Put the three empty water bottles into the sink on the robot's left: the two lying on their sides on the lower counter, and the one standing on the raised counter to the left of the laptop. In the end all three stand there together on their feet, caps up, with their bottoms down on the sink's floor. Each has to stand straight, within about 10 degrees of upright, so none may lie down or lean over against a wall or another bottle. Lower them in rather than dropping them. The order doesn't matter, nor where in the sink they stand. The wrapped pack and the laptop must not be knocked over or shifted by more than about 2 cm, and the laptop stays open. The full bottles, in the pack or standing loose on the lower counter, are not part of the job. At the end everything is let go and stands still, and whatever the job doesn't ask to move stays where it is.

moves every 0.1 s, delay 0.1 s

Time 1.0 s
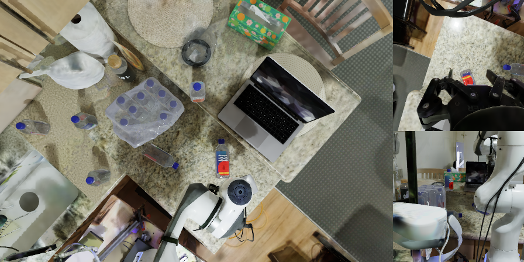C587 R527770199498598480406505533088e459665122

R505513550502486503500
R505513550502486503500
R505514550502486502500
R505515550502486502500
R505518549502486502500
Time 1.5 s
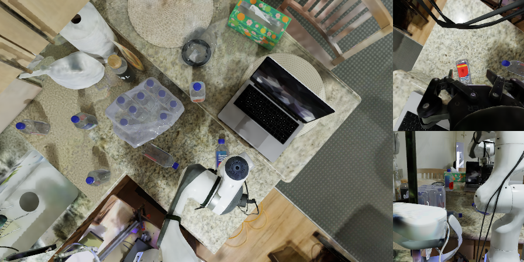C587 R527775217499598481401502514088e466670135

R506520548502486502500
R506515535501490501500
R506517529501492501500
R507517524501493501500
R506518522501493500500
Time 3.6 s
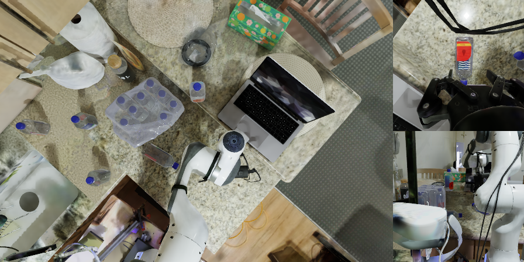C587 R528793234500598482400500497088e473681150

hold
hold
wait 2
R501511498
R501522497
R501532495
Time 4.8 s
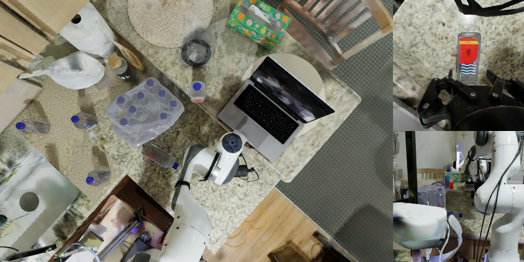C587 R530806233501598483400500496088e476684153

R499513495500500500500
R500511495
R500511494
R500512494
R499512494
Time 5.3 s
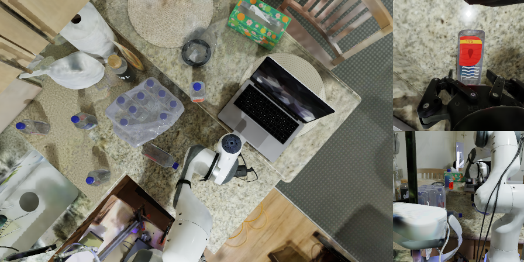C587 R530811233501599483400500495088e477686154

R499513495
R499512495
R499509495
R500506495
R500503495
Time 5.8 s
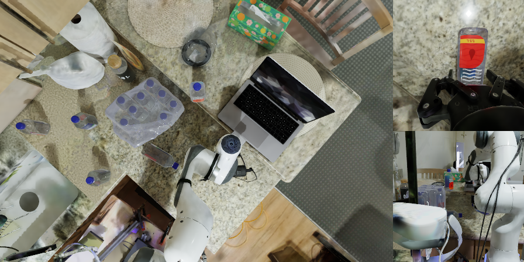C587 R530814232501598483400500495088e478687155

R500502496
R499501496
R499501496
R499501496
R499501496
R500500497
R500499498
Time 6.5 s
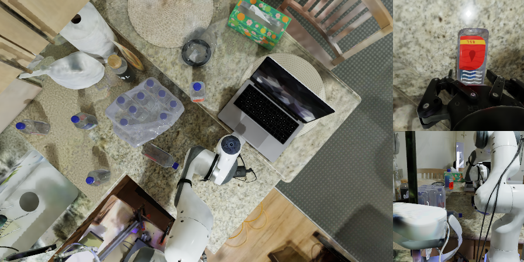C587 R530815232500598483400500495088e478687155

R500498499
R500497499
R500497499
R500497499
R500498499
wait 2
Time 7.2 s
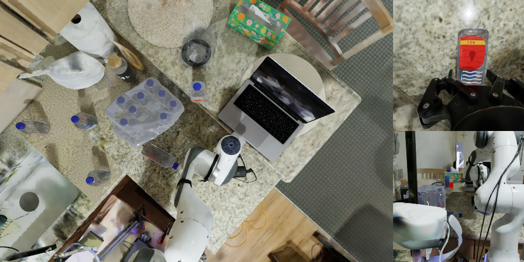C587 R530815232501599483400500495088e478687155

hold
R499500500499500500460
R499500500499500500460
R499500500499500500460
R499500500500500500460
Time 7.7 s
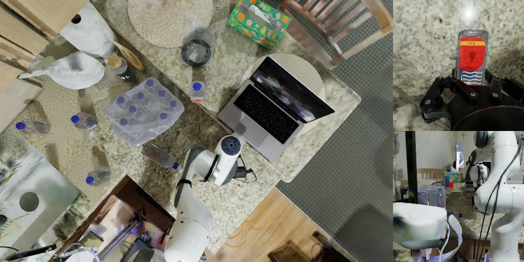C587 R530815231501598483400500495066e478687155

R499501500500500500460
R499501500499500500460
R499501500499500500460
R499501500499500500460
hold
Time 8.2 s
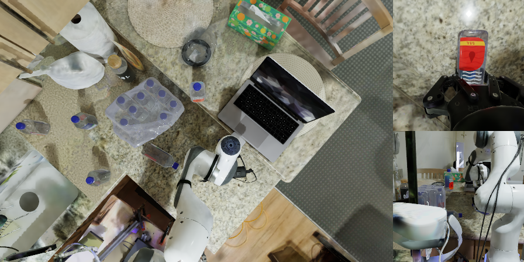C587 R530815231501598483400500495060e478687155

hold
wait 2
R500491495500498500490
R500482491500495500490
R500478478500488501490
R499477466500481501490
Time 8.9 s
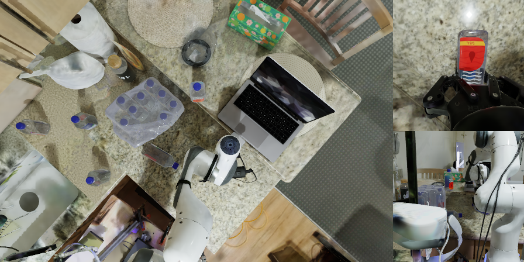C587 R530813230502598482400500492060e477685153

R498481456501477501490
R498487450501475501490
R498491464503481500490
R497496468504482500490
R497499473504482500490
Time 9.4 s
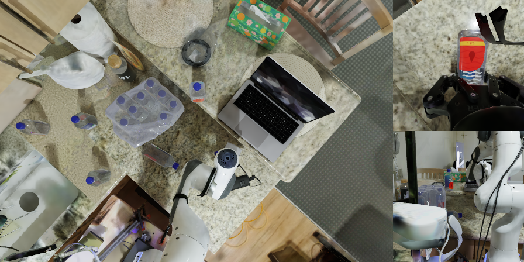C587 R530809215505598480405499468060e474678145

R498501475504483500490
R499500481504487500490
R500501486504489500490
R501503491504491500490
R502504494504492500490
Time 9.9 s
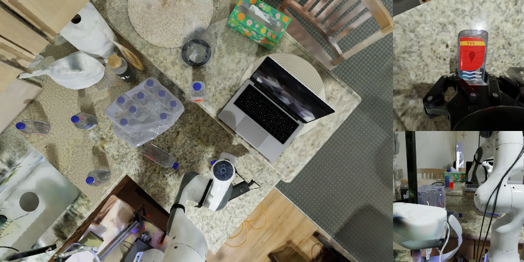C587 R529811208507598480410498456060e472675141

R502504495504492500490
R503503496504493500490
R503503497504493499490
R504503497504494499490
R504502498504494499490
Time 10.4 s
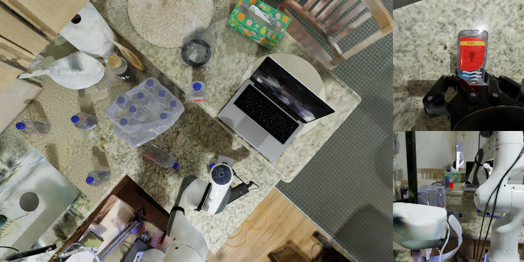C587 R528814205508598481414498450060e472675140

R503502498504496500490
R503501499503497500490
R503501499503497500490
R503501499503497500490
R503501499503497500490
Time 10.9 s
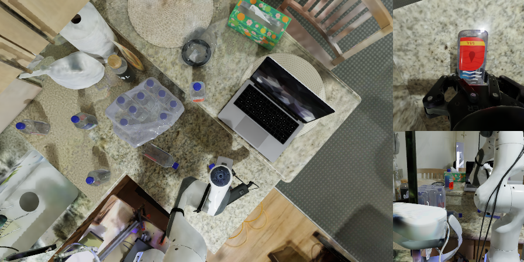C587 R528814205509598482414499448060e472674140

R502501499502498500490
hold
hold
hold
hold
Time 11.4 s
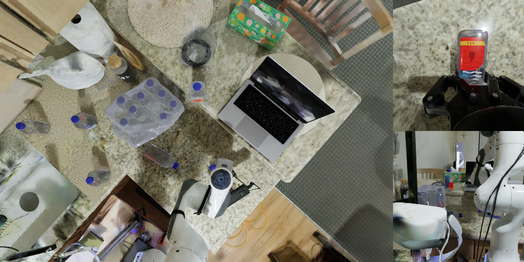C587 R529815204510598484416500447060e472674139

hold
hold
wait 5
R500500501500500500528
R500500501500500500528
R500500501500500500528
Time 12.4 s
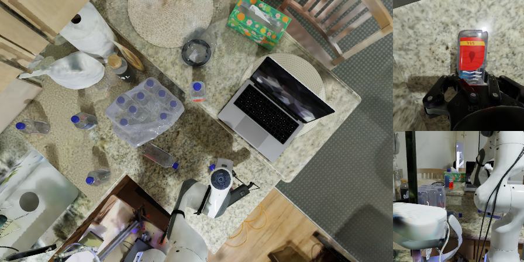C587 R529815204509598484416500446063e472674139

R501500502501500500521
R502499502501500500512
R502499501
R502499501
R502499501
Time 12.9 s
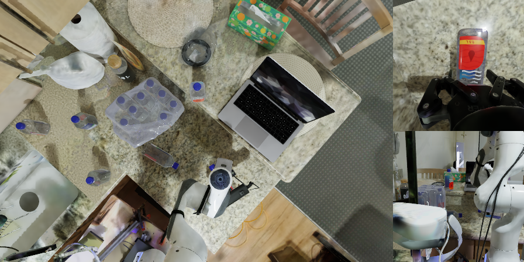C587 R529815204510598485416500446088e472674139

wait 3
R496491508497501499500
R492483515494501497500
R486480522487501493500
R482480527481501488500
R482485529477501485500
R485493530476502484500
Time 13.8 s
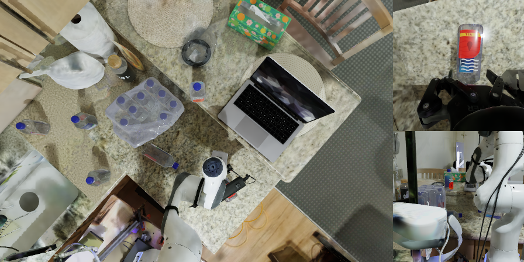C587 R525809209516596475417499445088e470675142

R493500522482502488500
R499505520483503488500
R502506516483503488500
R502504515483503487500
R502503513488503490500
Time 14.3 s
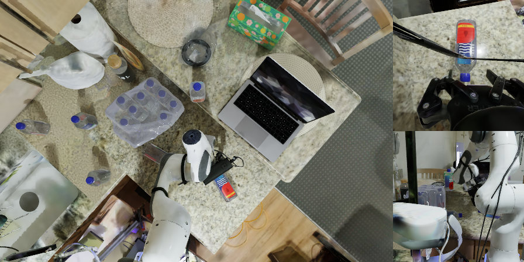C587 R519808217528584453417498445088e468682154

R503505510490502491500
R505505506491502491500
R507505503491502491500
R505506503491502491500
R505507504491502491500
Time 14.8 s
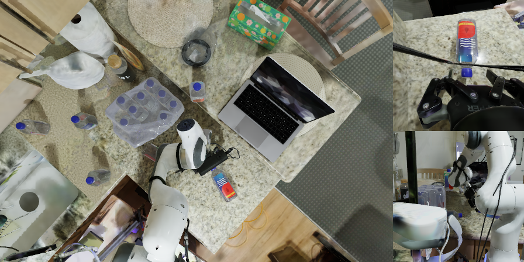C587 R519811219533578446416497445088e468689162

R504506504492502491500
R504503504494502492500
R505500503495502493500
R505496502496501494500
R505495501497501494500
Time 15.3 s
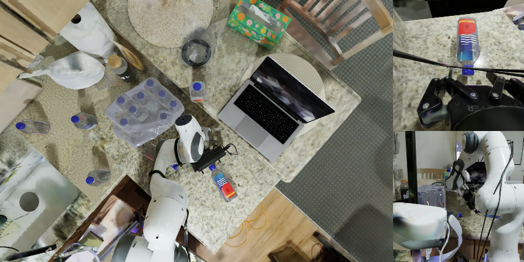C587 R519814219534574442416497446088e468693166

R504494501497501494500
R504495500497501494500
R502497501498501495500
R501499501499501497500
hold
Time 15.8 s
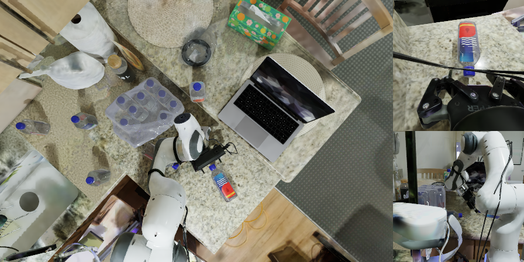C587 R519813220538571440416499446088e467694167

hold
hold
hold
hold
hold
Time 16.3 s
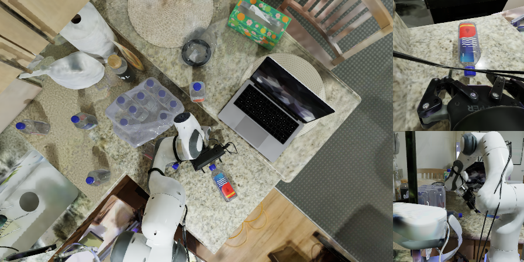C587 R520813220538570440415500447088e467695167

hold
R499500500500500501460
R499500499500500501460
R499500499500500501460
R499500499500500501460
R499500499500500501460
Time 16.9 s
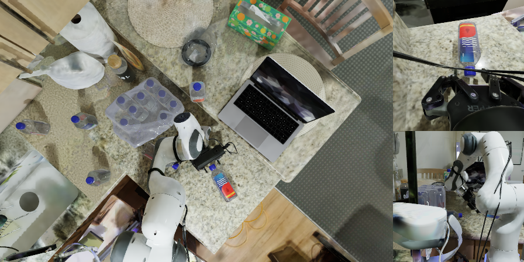C587 R520813220538570440415500447061e467695167

R499500499500500501460
R499500499500500501460
R499500499500500501462
R499500499500500501469
R499500499500500501469
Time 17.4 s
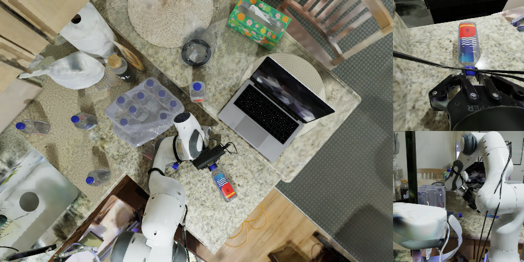C587 R520813220538570440415500447031e466694167

R496489498501499501469
R493478498
R482469494502498503490
R473463490503497504490
R463465485505495506490
R457469481505495507490
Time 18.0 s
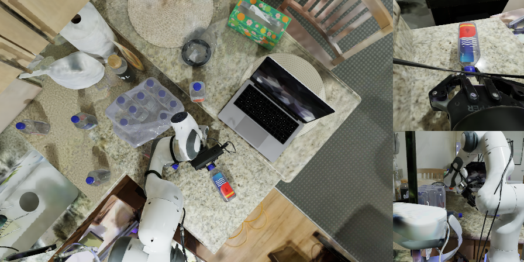C587 R516806220538572442417499445031e465690164

R453475478506494508490
R453480478507494509490
R453485479507493509490
R454487479507493509490
R454488480507492509490
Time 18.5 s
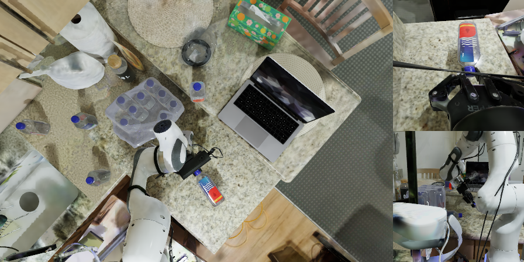C587 R498797215534578448422493438031e459678151

R453488481508492510490
R453487481508492510490
R454487481507492510490
R454487482507492510490
R454487483507492510490
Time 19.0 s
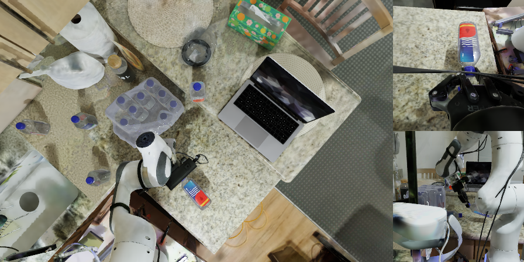C587 R481792210529585455429488431031e453670139

R454488483507492510490
R454488484507491510490
R454488484507491510490
R454488484507491510490
R454488485507491511490
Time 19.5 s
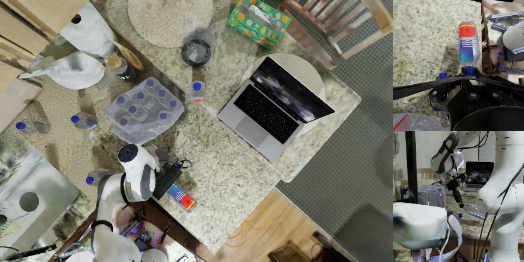C587 R464788204523589461438482423030e448666128

R454489485507491511490
R455489485507491511490
R455489485506491511490
R455489486506491511490
R455490487506491511490
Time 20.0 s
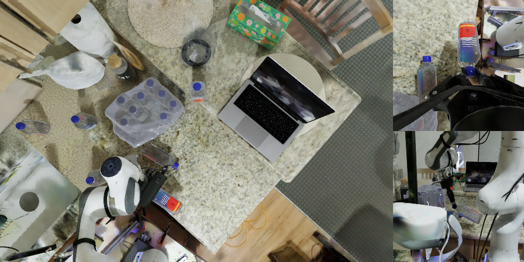C587 R447784199515593466450477416030e443663117

R455490487506491511490
R455490487506491511490
R455490488506490511490
R454490488506490511490
R454490489506490512490
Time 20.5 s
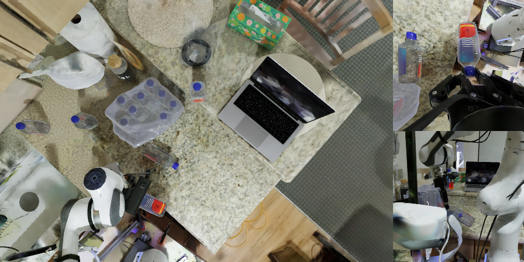C587 R429780194506595469464474411030e441663108

R454490489506490512490
R455490490506490511490
R455490490506490511490
R454490491505490511490
R453490492505490511490
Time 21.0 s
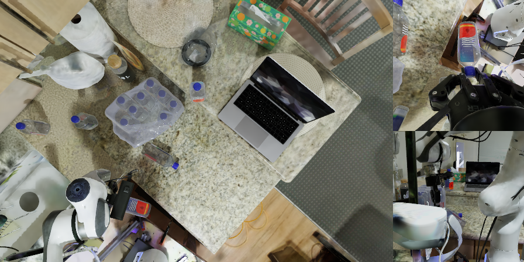C587 R412777189498596472479472406030e440663101

R453490494505490511490
R453490495505490511490
R452489497505489511490
R451488499505489511490
R450487501504489510490
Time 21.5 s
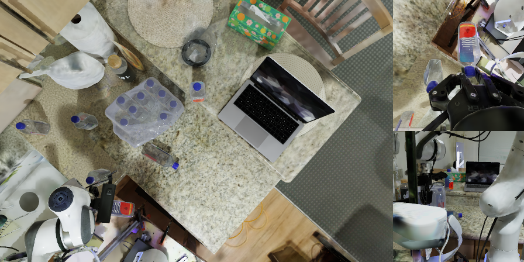C587 R395774184491596473496473404030e440663099

R449487502504489510490
R447488503504489511490
R446490504503488511490
R445492505503488511490
R444494506502488512490
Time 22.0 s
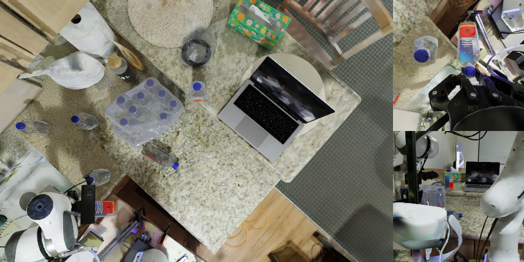C587 R380770182487596474512476404030e439663099

R444495507502489512490
R444496507501489512490
R443497508501489512490
R442498508501489513490
R442500508501489513490
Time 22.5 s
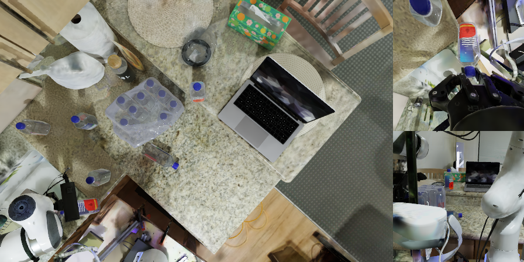C587 R362769181480594473529480407030e438663105

R442502507501489513490
R442503507500489513490
R442504507500489514490
R441506507500489514490
R441507507499490514490
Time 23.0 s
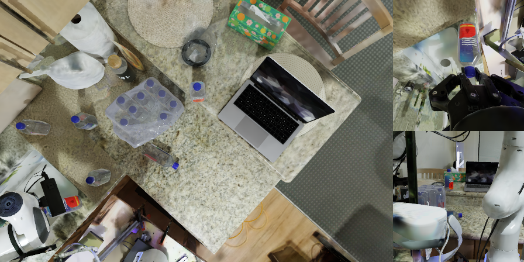C587 R344770180472591470546485412030e434664115

R441508507499490514490
R441509507498490514490
R442511507497491515490
R442512507497491515490
R442513507496491515490
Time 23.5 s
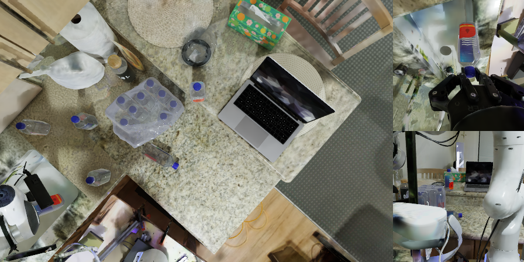C587 R327773179464586463559491420030e430667127

R442514507496491514490
R444514507496492514490
R449513507496494512490
R455512507496495511490
R466508507497497508490
